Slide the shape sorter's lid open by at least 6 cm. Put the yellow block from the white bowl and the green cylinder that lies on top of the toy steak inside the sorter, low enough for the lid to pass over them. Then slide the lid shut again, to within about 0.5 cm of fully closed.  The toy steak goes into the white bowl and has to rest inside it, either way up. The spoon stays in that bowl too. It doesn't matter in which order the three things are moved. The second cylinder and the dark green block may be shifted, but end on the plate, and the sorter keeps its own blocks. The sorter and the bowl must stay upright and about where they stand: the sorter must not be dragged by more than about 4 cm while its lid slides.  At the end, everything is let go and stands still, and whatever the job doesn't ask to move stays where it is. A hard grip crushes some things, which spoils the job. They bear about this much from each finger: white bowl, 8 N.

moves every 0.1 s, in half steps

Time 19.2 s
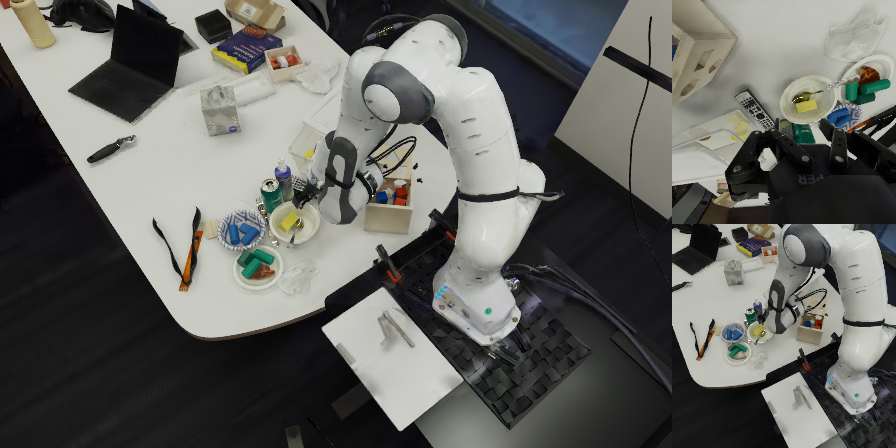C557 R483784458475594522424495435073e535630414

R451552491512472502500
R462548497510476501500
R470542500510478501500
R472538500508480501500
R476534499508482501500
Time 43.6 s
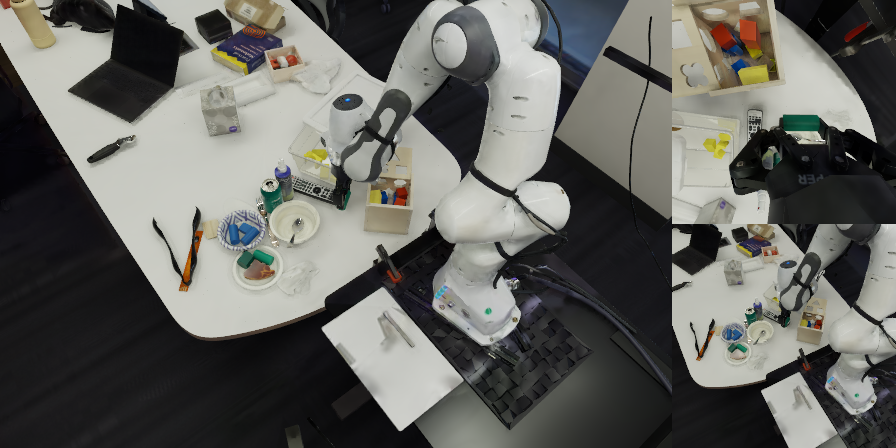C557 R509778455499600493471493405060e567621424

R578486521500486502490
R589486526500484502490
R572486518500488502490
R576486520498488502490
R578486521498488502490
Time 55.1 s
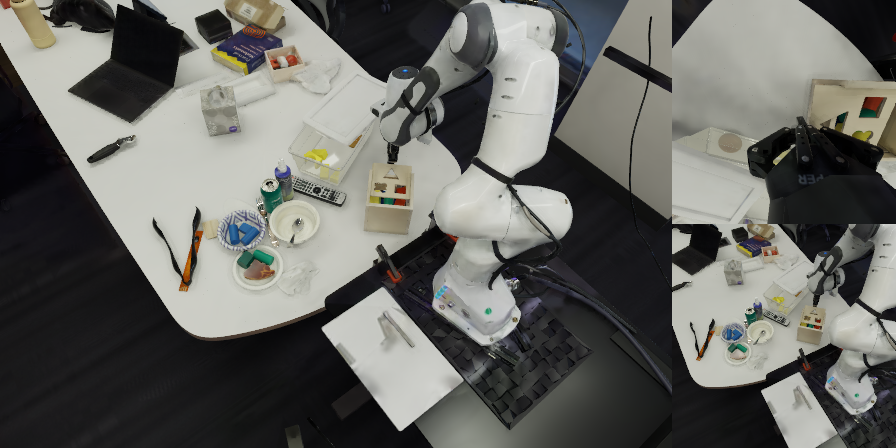C557 R547792499499600498489498401000e582635443

R499484419506504499500
R499484433504504499500
R499484447
R501482462
R502482474504504501500
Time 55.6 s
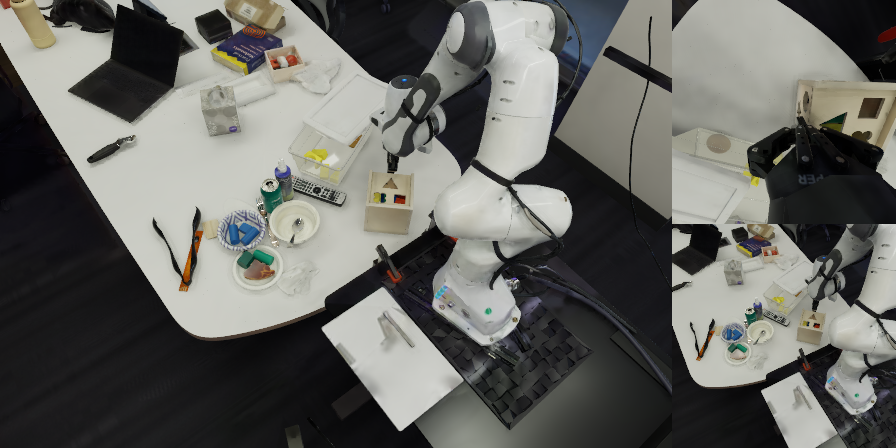C557 R547791491500600498489498401000e580631439

R503438490506504501500
R504394503
R480394483
R464408457
R447438430
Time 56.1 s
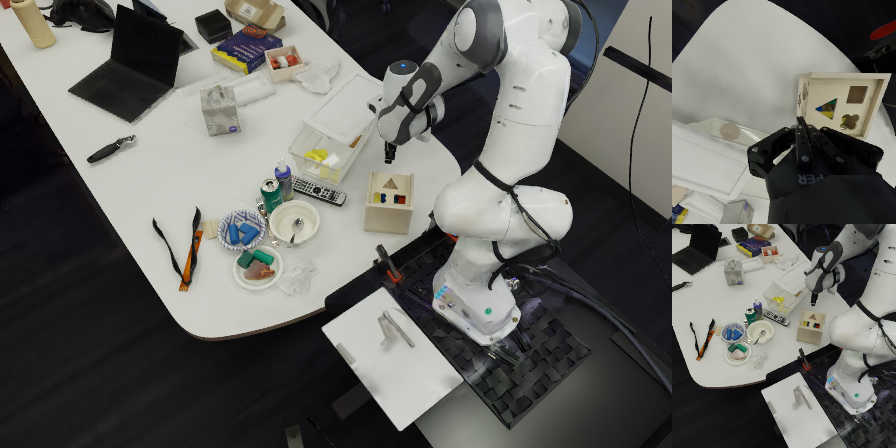C557 R542779492499600500488500401000e580624432

R453464429
R449482427
R445490428499506496500
R435494427499508496500
R446492438501508496500
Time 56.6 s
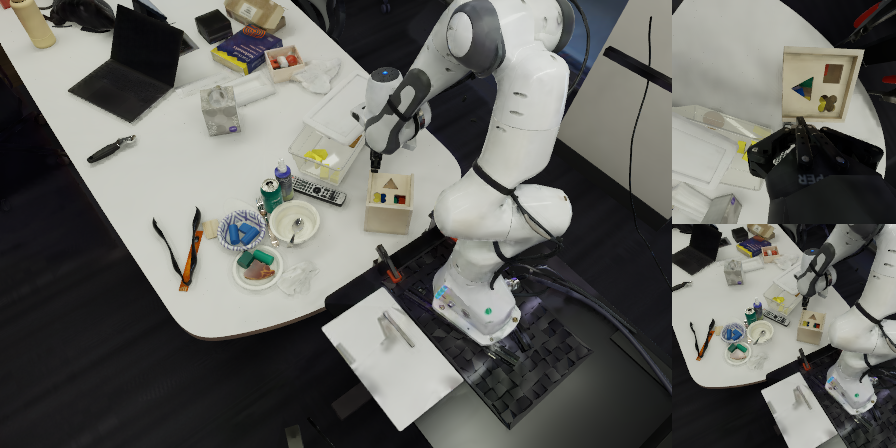C557 R531777480500600499489499401000e575621428

R446492440501508494540
R446492438499510490540
R440494433500512488540
R453494445502510488540
R450494449502510488540
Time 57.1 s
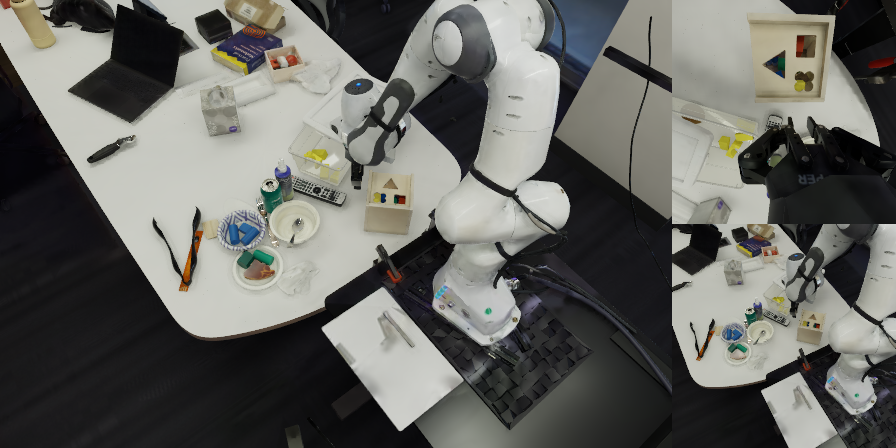C557 R519778469504600496486497401035e568621425

R450494453502510488540
R442496452502510488540
R451496461501510490539
R445500458501510490530
R442504454500510488520
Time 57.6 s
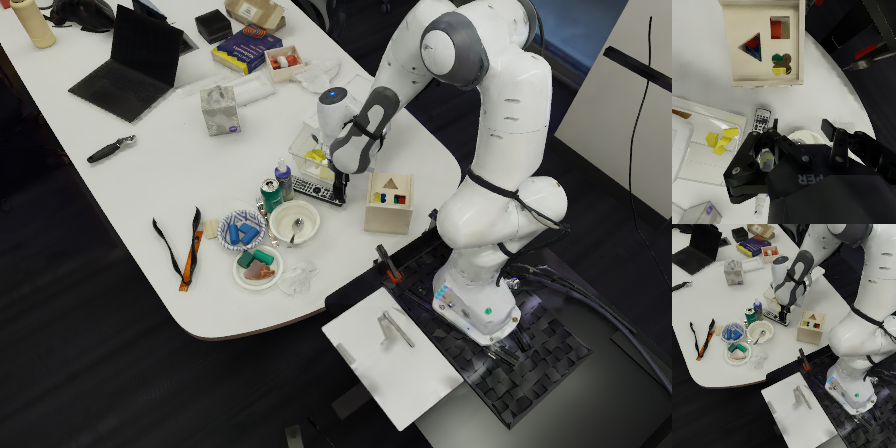C557 R509777460510599495483497402082e561621423

R433508446500512488512
R439510455499510490500
R436510453499510492500
R434512451497512490500
R427512446497512490500
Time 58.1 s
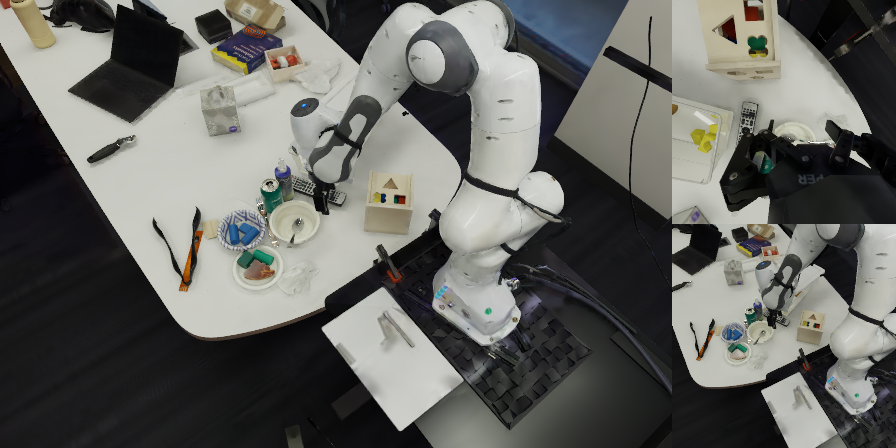C557 R498778451517598494480497402089e554623422

R438510453497512492500
R434512451497512492500
R432512450497512490500
R427512446497514490500
R436510453497512492500
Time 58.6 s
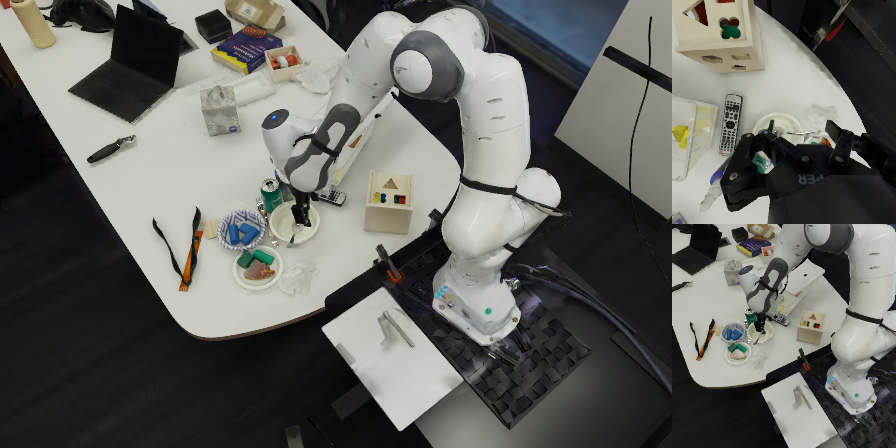C557 R486779441522597492477497403089e546627422

R434512451497512492500
R432512450497512490500
R425514445497514490500
R436512455497512490500
R434518453497512490500
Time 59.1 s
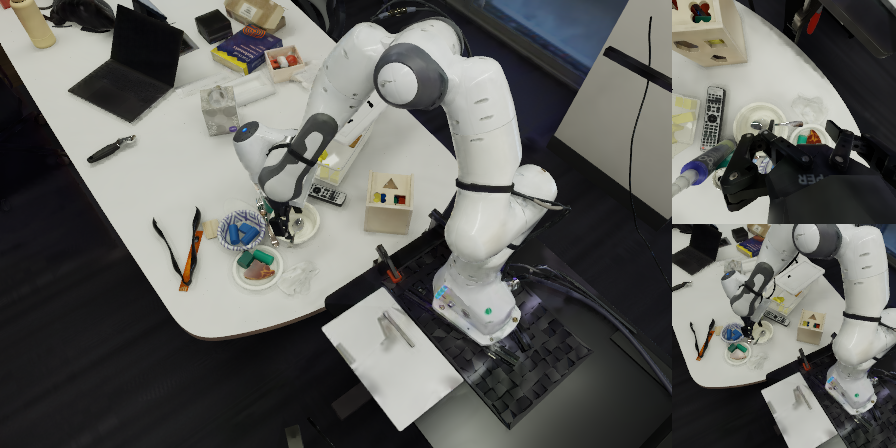C557 R474780432527596489473496404089e538632421

R434524453497514490500
R426530448497514490500
R437528457499514490500
R437538457499512492500
R437546459499512492500
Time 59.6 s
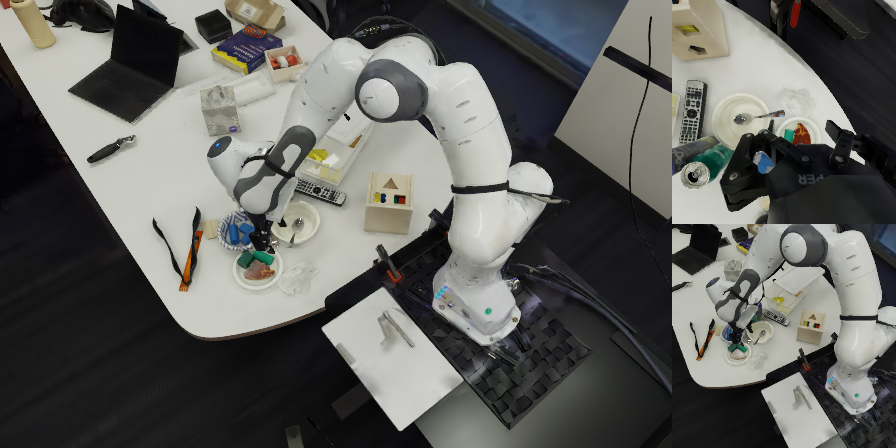C557 R463784422531594486470496405089e530640420

R437554459499512492500
R446550468499512492500
R453552475501512494500
R460550484503510494500
R467546489503510496500
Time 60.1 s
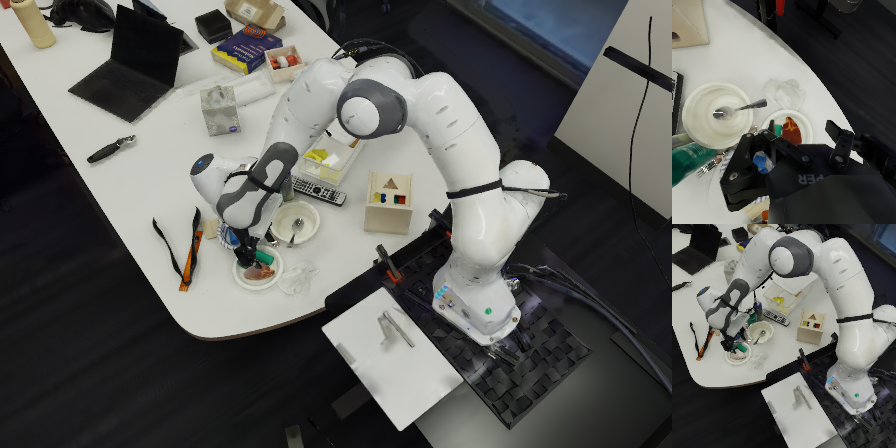C557 R455792415534593484468495405089e522649420

R473540492505508497500
R476536495505508497500
R480530497505508497500
R484524498505508497500
R486522500504508499500
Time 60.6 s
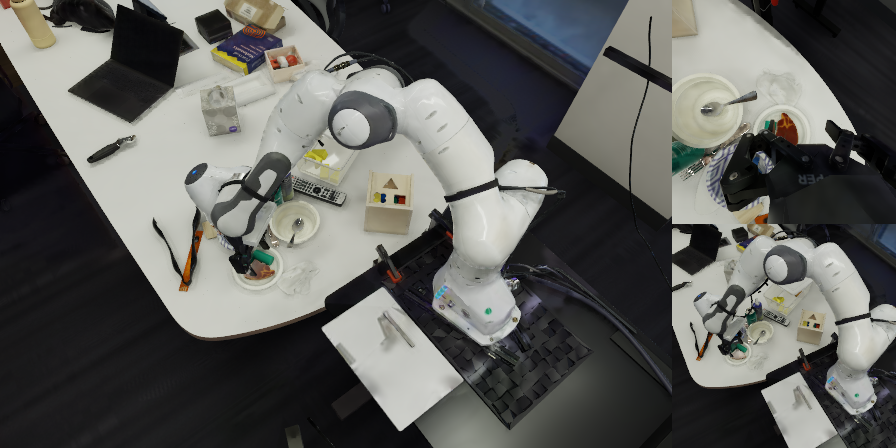C557 R451796413534592483468495405089e518655419

R488522500504508499500
R488522500504506499500
R490520503506506499500
R492516503506506499500
R495512505506508499500
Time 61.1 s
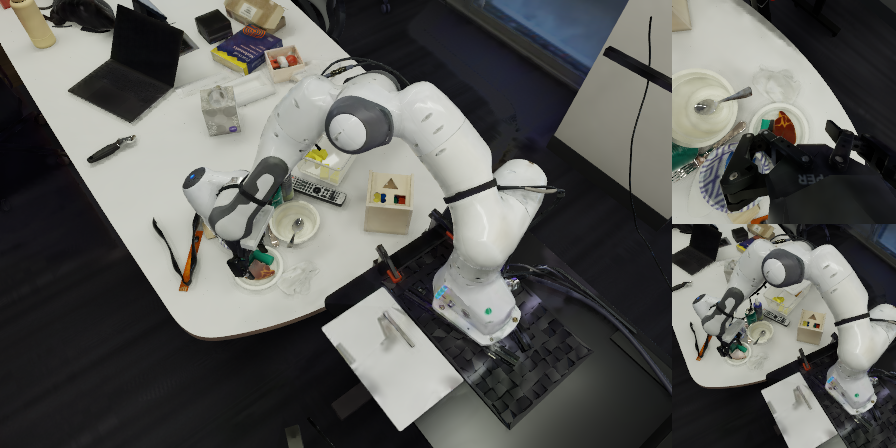C557 R450799411534592483468494405089e517657419

R495508507506508499500
R497508510506508499500
R497506510504506499500
R499506508
R499504504
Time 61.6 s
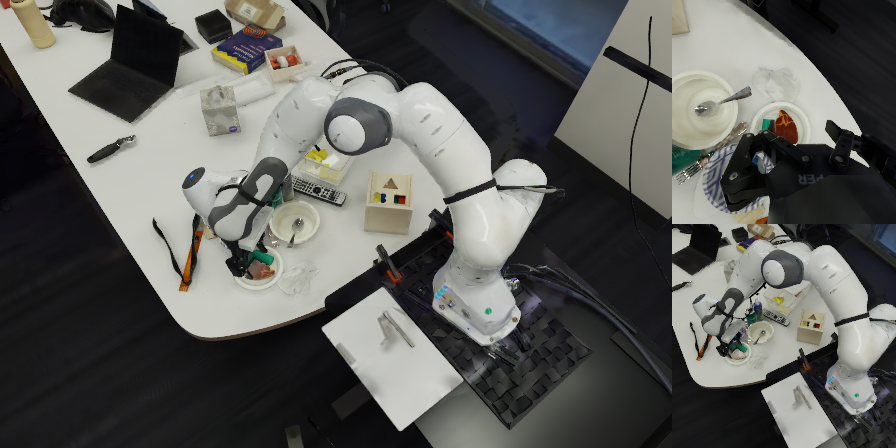C557 R449799412534593483464496407089e516658419

hold
hold
hold
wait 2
R513526494
R522554489
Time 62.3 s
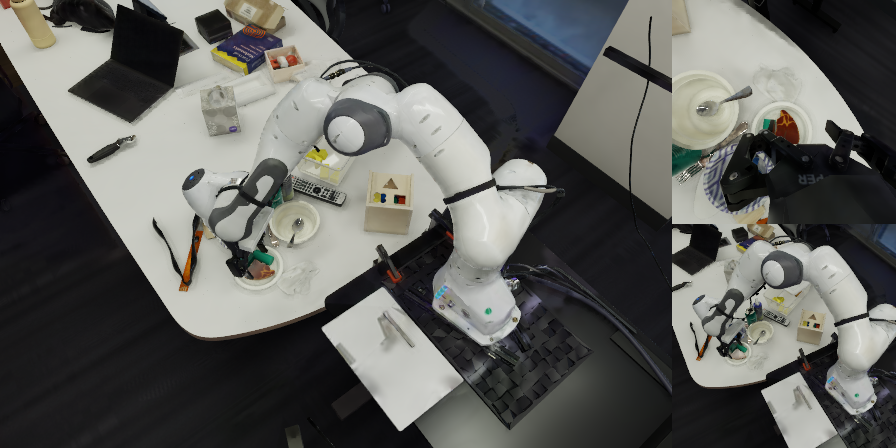C557 R450801412535592484465497407089e516659419

R526566485
R528578484
R526582483
R524572485
R520560489
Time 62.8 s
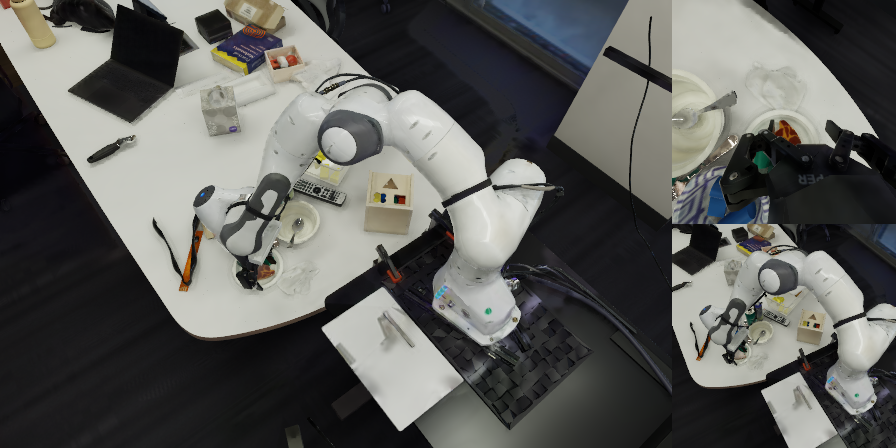C557 R455814410536592484465497406089e514666419

R515544490
R511534493
R506520497
R502510498
R500506498
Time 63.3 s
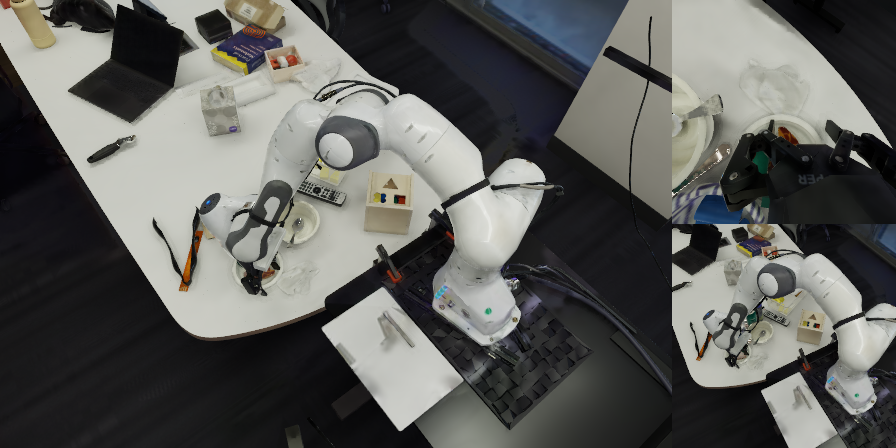C557 R457819408536592483465497406089e513669419

R497504495
R492504485
R487506474
R481506465
R475506458
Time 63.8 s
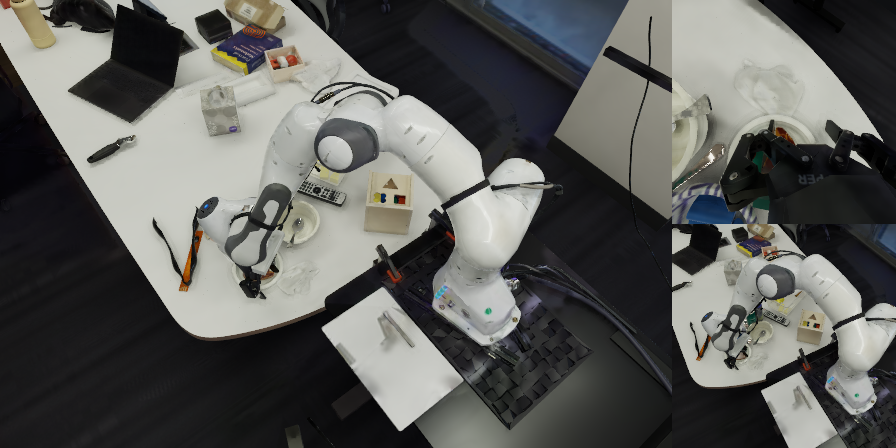C557 R455819405536592484465498406089e512669418

R472504456
R472504456
R477502465
R482502471
R486502482
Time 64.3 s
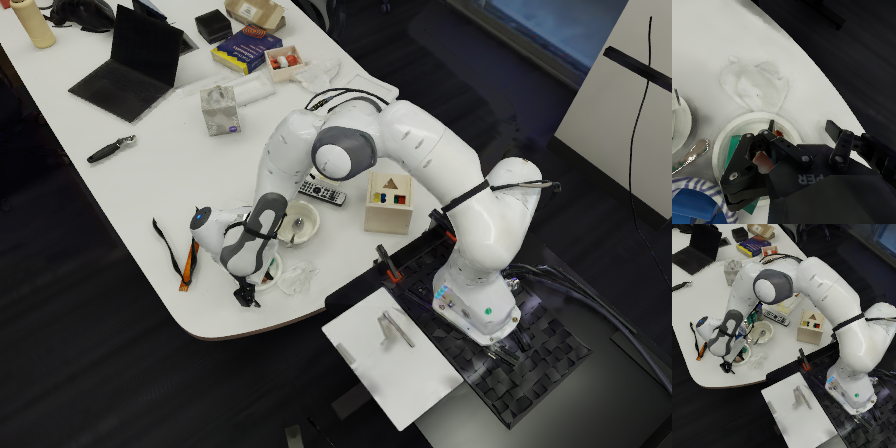C557 R452819400536592486466499406089e510670414

R492502487495504503500
R492476497497510508500
R494448503496518512500
R487444518497530520500
R488442531499538524500
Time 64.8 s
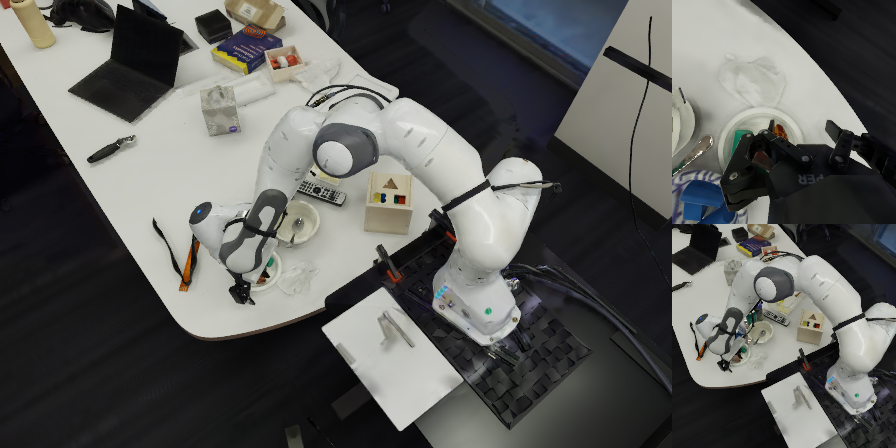C557 R448816402530594485459498409089e511667415

R493452537498540526477
R497464534499538522477
R502472527497534520479
R506478513498524514490
R507480511498520512500
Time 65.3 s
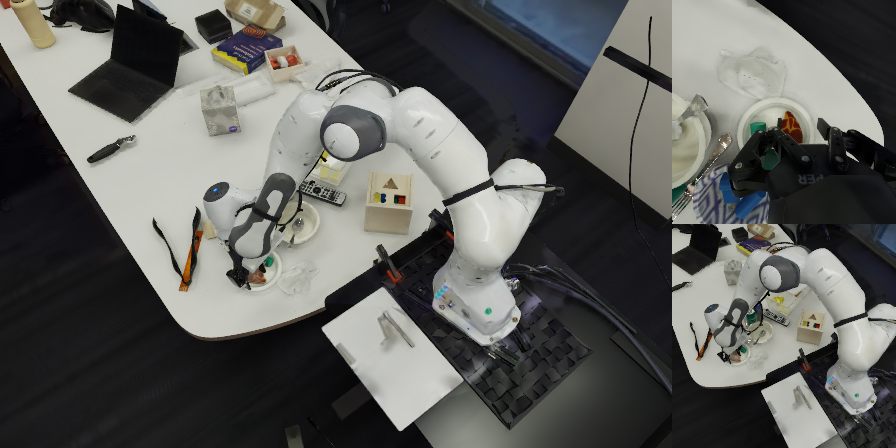C557 R445812408515597482444493418065e515662419

R507480509498518512500
R505480511498518512500
R506480515498518512500
R506480517501518510500
R505480519501518510500
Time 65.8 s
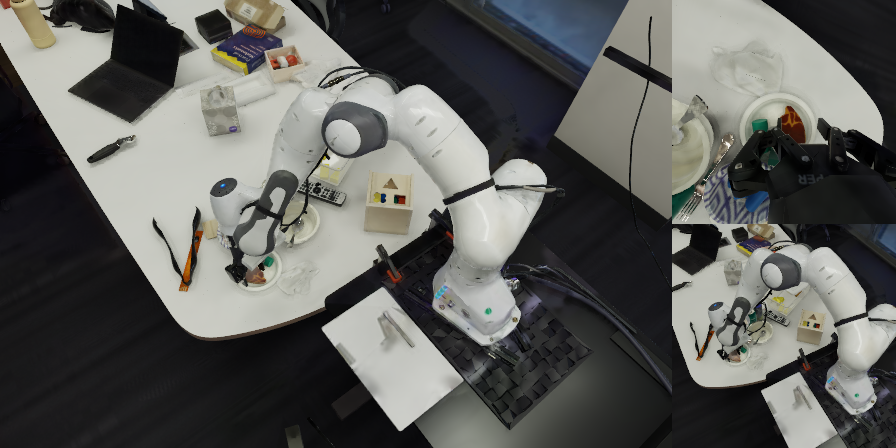C557 R443812411509598481437491423066e516661420

R508480513499514508500
R511482506499510506500
R514482502497508506500
R514484500497506504500
R514484500497506504500
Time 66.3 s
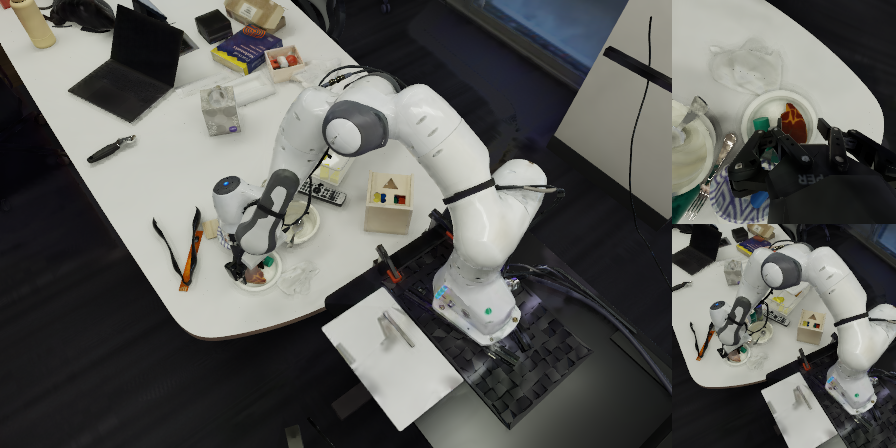C557 R442812412506598481435490425066e516660421

R514482502497504504500
R514484502
R514488500
R508494497
R505498497
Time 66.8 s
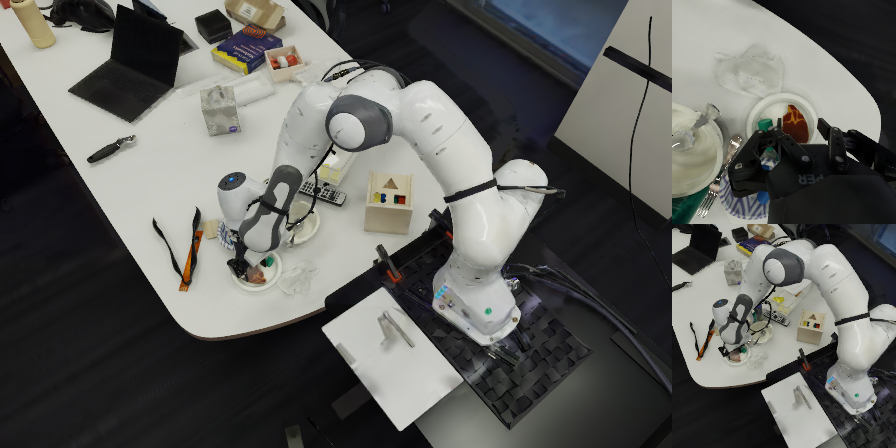C557 R444809412504598481433489427066e518657421

R499502496
R496504497
R494504499
R494504499
R494504499
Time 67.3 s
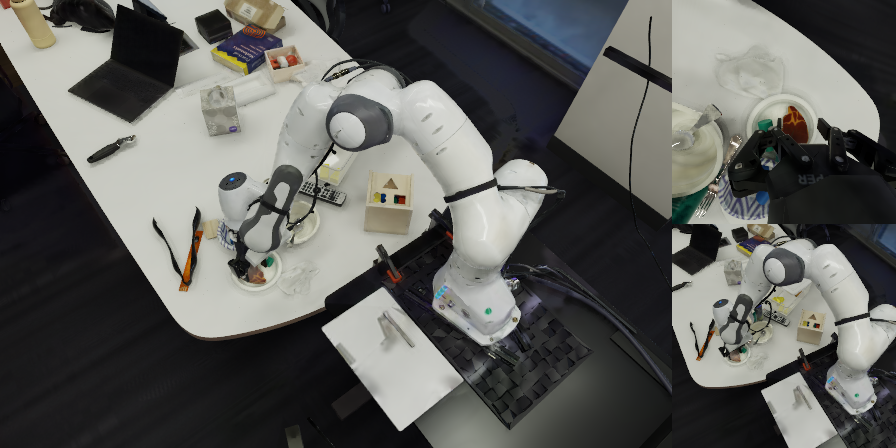C557 R445809412505598481434488426066e518657421

R494504499
R494504499
R494504499
R494504499
R494518503
R493528505502498498500
R493538507
R493540509504496499500
R492538511504496499500
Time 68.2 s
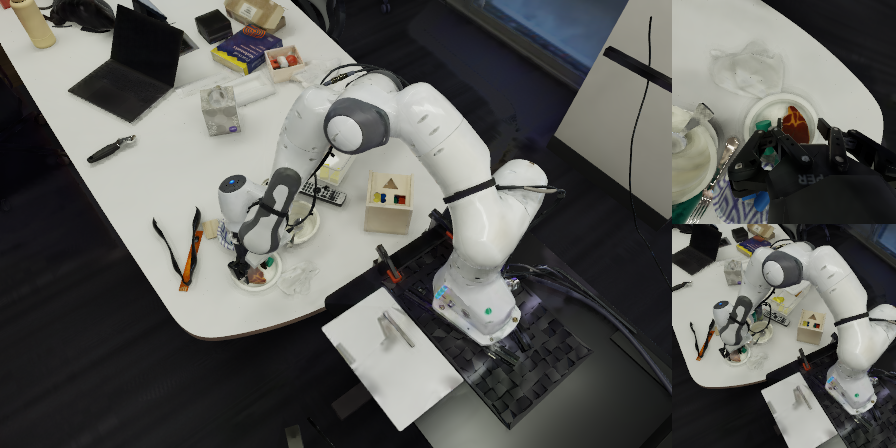C557 R444813412505598480434488426066e517660421

R494528511504496499500
R494524511506496499500
R496524512506496499500
R499526510506496499500
R499526510506496499500
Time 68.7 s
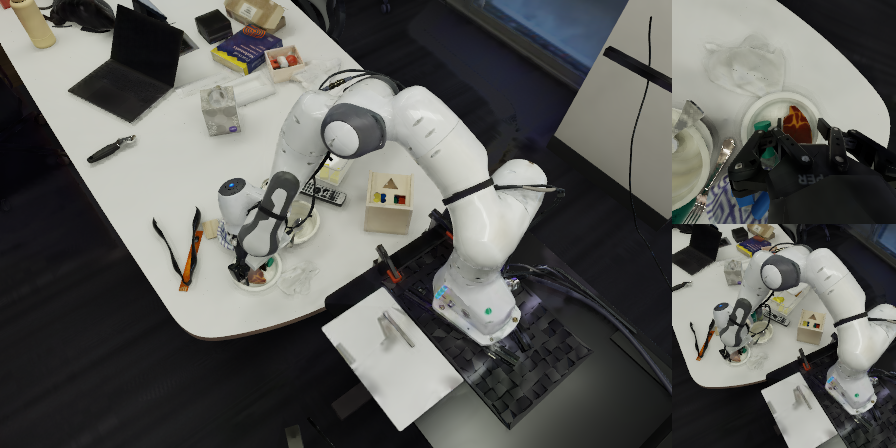C557 R444816412505598480435488425066e516663421

R499522510506498499500
R497518510
R497512510
R497510510
R499508510
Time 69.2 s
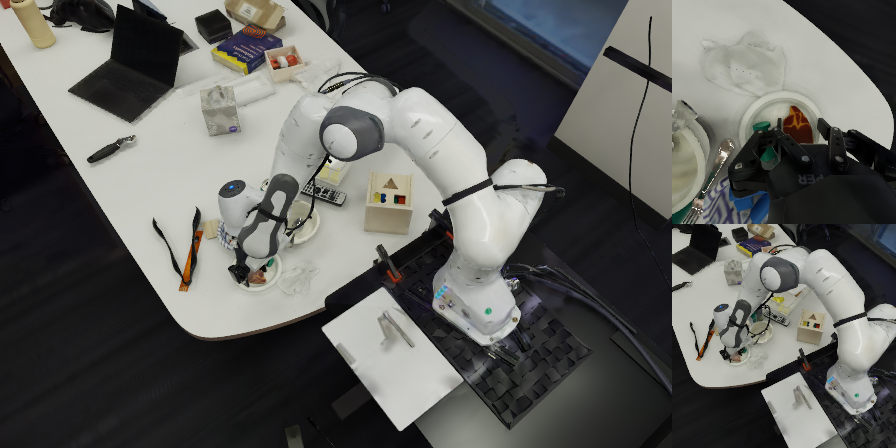C557 R443817412505598480435488425066e515664421

R499508510
R499508508
R499506506
R499504504
hold
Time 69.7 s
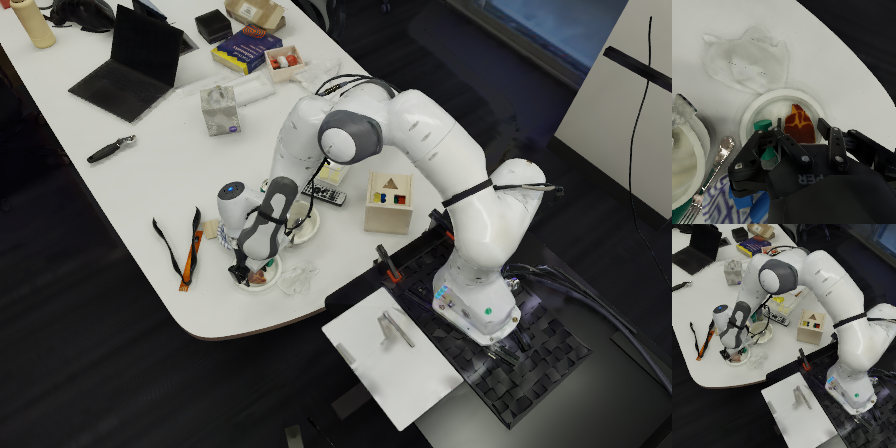C557 R443818413506598482436490424066e514665420

hold
hold
hold
hold
R502500498498500500460
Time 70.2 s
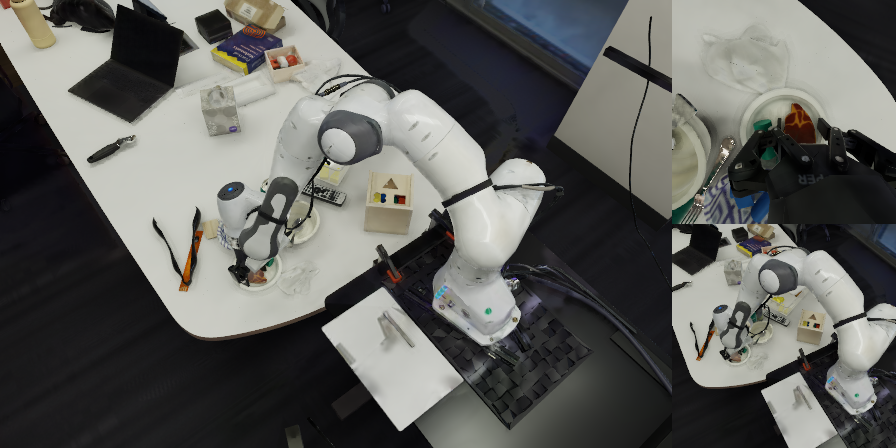C557 R443818413506598483435490424065e514665420

R502500498498500500460
R502500498498500500460
R502498498498500500460
R502500498498500500460
R502500498498500500460
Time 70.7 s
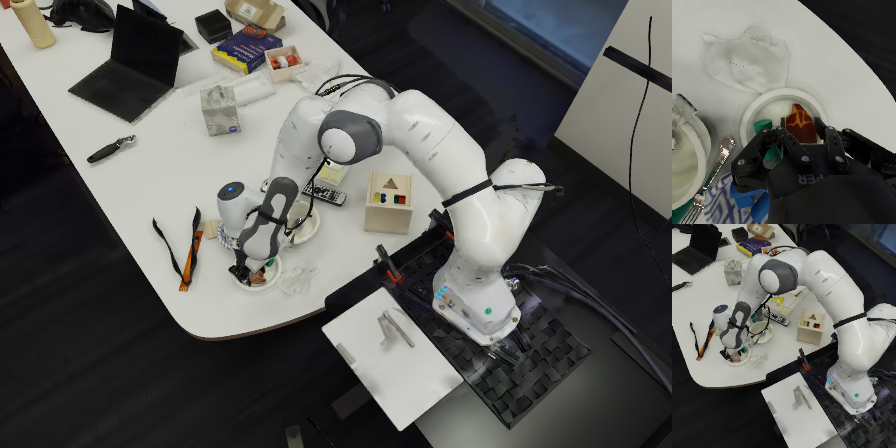C557 R443818413506598483435490424055e514665420

hold
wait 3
R502454498
R502410498
R506368503500508498490
R515336506505518495490
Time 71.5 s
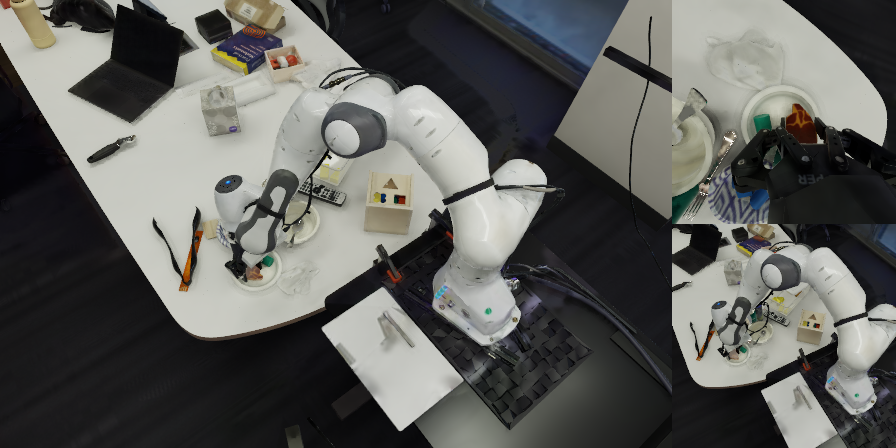C557 R441811414504598481434489426055e517660421

R539332527505526493490
R561338543505532491490
R579378557505532491490
R590416567505530493490
R590446567503528492490
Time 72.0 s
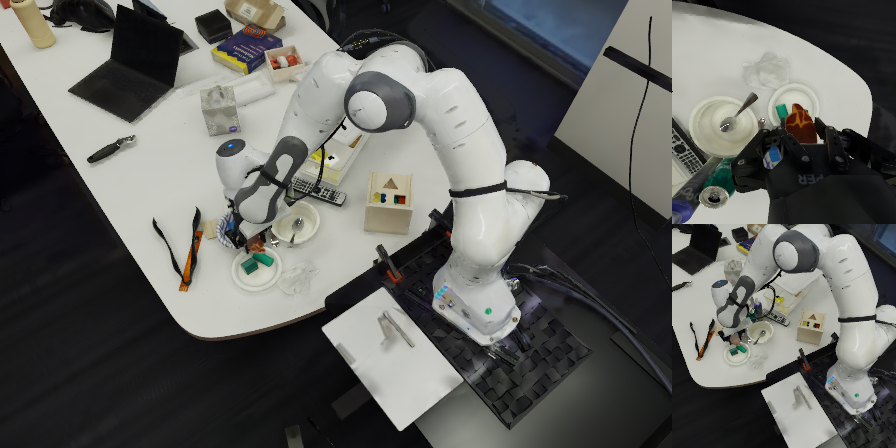C557 R448789425504599484422493437055e527642420

R586468566503528492490
R578476567503528494490
R572480566505528495490
R567486568505526497490
R565492567505526497490
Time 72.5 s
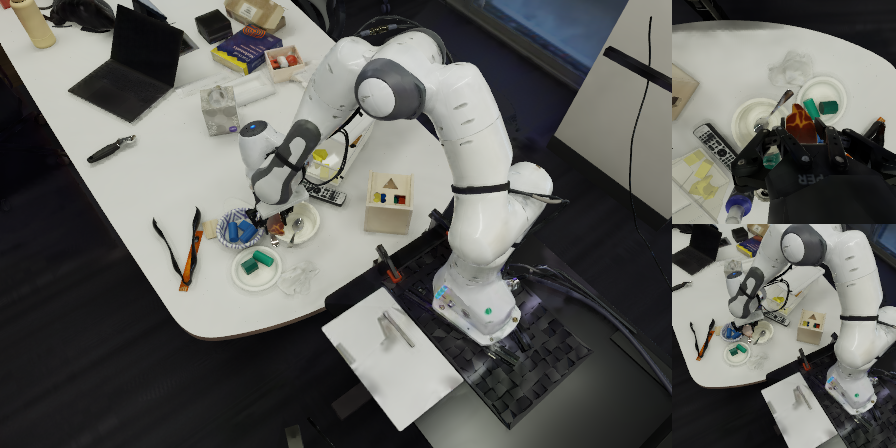C557 R461789439506599484414498449055e532639423

R558496564504526499490
R544494546504522501490
R534498535504518501490
R527500526504516501490
R521504523504516501490
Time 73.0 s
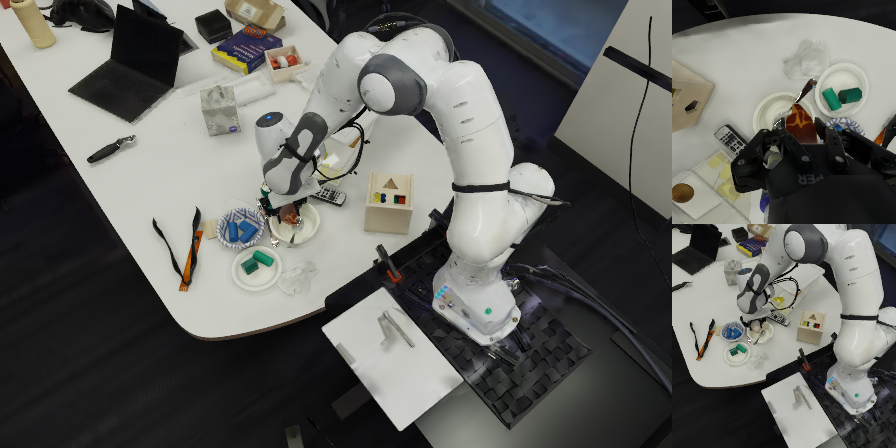C557 R469791449507599485409500458055e535639425

R517506521504514503490
R514506518504512503490
R512506516502512502490
R510506514502510502490
R508504513502510502490
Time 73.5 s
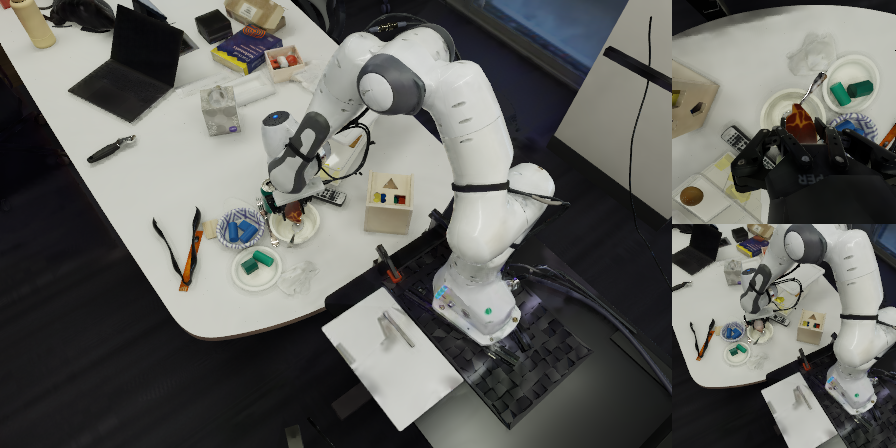C557 R472793452506599486407501463055e535639426

R506504513502510502490
R506504513502510502490
R503500508502508502490
R499498506502508502490
R495496503502506502490
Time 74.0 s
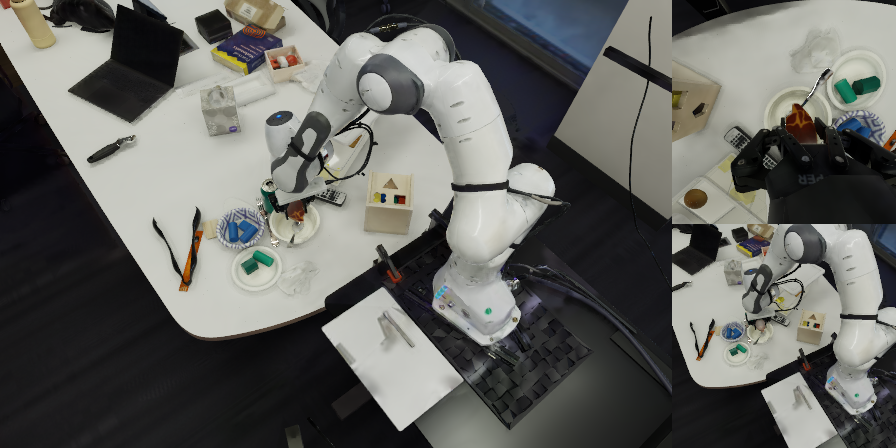C557 R474795454506599486406501465055e535640427

R496494501502506502490
R494494501502506502490
R494494501502506502490
R496494501
R498496500
R500496500
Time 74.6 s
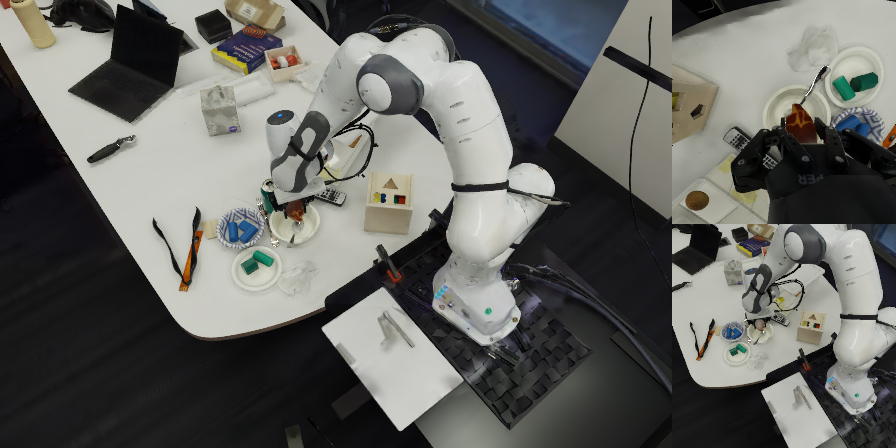C557 R473795454505599486405500467055e535640427

R500496498
R502494498
R502494498
R504494501
R504494501
